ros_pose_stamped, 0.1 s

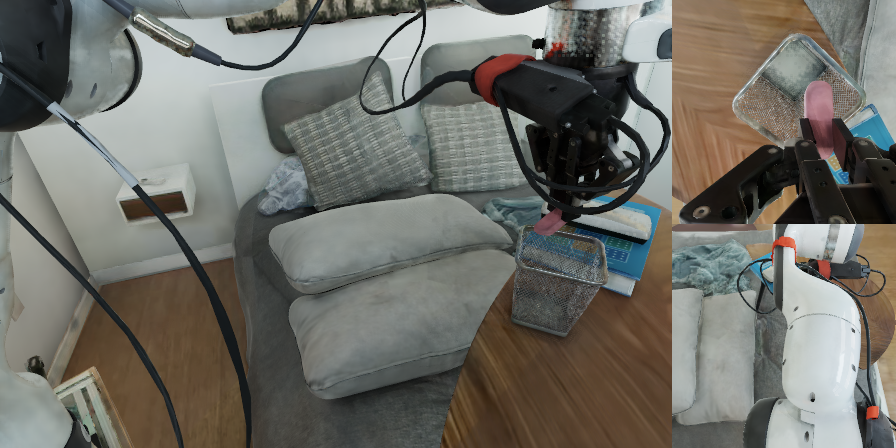R 603 -362 145, 12 -1 -99, 41 91 4, 20. Camera 134 -515 391, 53 67 -51, 76 -65 -7
pose: {position: {x: 0.6028, y: -0.3617, z: 0.1452}, orientation: {x: 0.213, y: 0.975, z: 0.007, w: 0.060}}
gripper: {position: 0.0197}

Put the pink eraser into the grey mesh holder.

pose: {position: {x: 0.6096, y: -0.3725, z: 0.1442}, orientation: {x: 0.200, y: 0.977, z: 0.010, w: 0.076}}
gripper: {position: 0.0000}
